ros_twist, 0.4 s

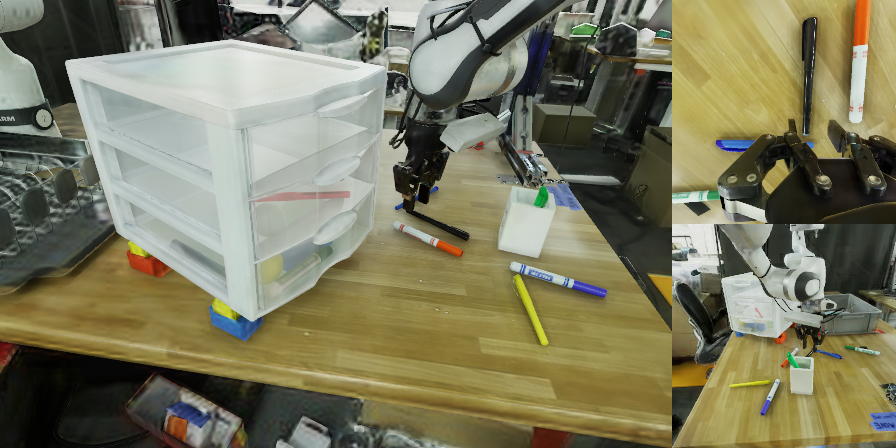R 719 58 35, -2 0 -100, -28 96 0, 38. Camera 182 519 415, 75 -39 -54, -45 -89 3

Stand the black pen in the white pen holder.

twist: {linear: {x: -0.007, y: -0.004, z: -0.037}, angular: {x: 0.00, y: 0.00, z: 0.01}}
gripper: {position: 0.033}
